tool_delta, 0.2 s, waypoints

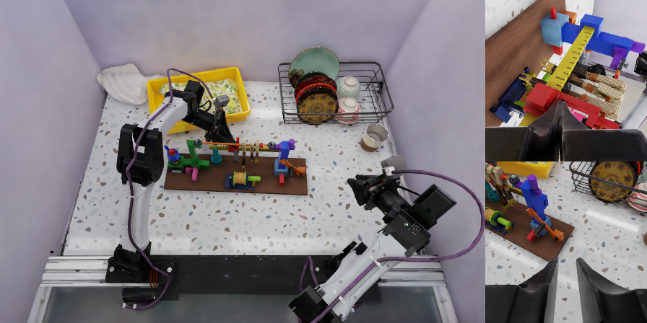R 300 720 351, -43 22 88, 90 0 44, 20. L -26 839 539, 88 44 -17, 44 -90 -3, 0. Camera 966, 0 87 49, 100 -1 0

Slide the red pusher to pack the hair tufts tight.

R500500500500500500499 L503504509504501502500
